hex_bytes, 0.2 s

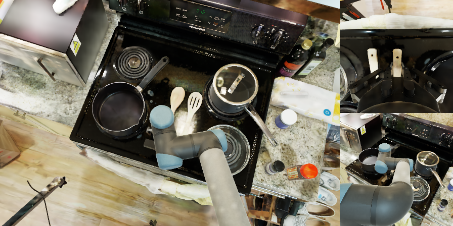R -27 1133 245, -1 100 -4, -95 1 30, 23. Camera 1211, 0 95 30, 100 0 0

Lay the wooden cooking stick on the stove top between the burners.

8047FD811807803801861
